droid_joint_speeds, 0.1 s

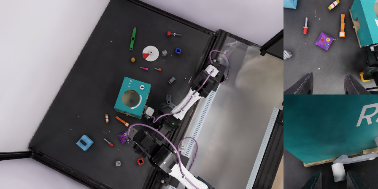R joints 76 128 85 -32 49 73, 234 98 26, 77 -3 -64, -5 -100 -2, 24. L joints -15 62 84 -82 -4 -7, 217 255 290, 49 -7 -87, -13 -99 0, 31. Camera 192 275 1369, 9 -20 -98, -90 -43 0

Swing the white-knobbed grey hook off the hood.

[-0.03, -0.30, 0.03, -0.28, -0.07, -0.09, 0.72, 0.00, 0.00, 0.00, 0.00, 0.00, 0.00, 0.65]
